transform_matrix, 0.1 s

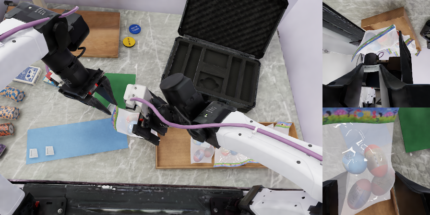R 227 4 108, 15 76 -64, 98 -19 1, 68. L 246 91 183, -25 -42 -87, 87 -50 -1, 25. Camera 13 4 707, 41 -9 -91, 0 -100 9
right matrix: 0.109 0.982 0.153 0.227 0.628 -0.187 0.756 0.004 0.771 0.013 -0.637 0.108; gripper: 0.068
left matrix: 0.433 0.866 -0.252 0.246 0.756 -0.500 -0.421 0.091 -0.491 -0.008 -0.871 0.183; gripper: 0.025

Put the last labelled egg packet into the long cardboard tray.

right matrix: 0.115 0.986 0.117 0.213 0.648 -0.164 0.744 -0.004 0.753 -0.009 -0.658 0.102; gripper: 0.061
left matrix: 0.420 0.869 -0.263 0.245 0.747 -0.495 -0.443 0.059 -0.515 -0.010 -0.857 0.181; gripper: 0.020
